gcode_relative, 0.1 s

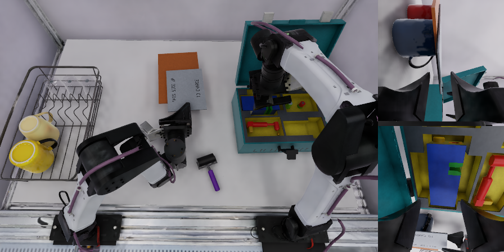R 389 -216 124, 12 -23 -97, -99 -7 -10, 72. L 361 14 94, 100 7 -1, 1 -1 100, 36. Camera -1 0 728, 43 0 -90, 1 -100 0

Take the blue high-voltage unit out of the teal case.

T1 G91 G1 X0.1 Y-0.3 Z0.4 A0.2 B0.0 C0.2 S71.7
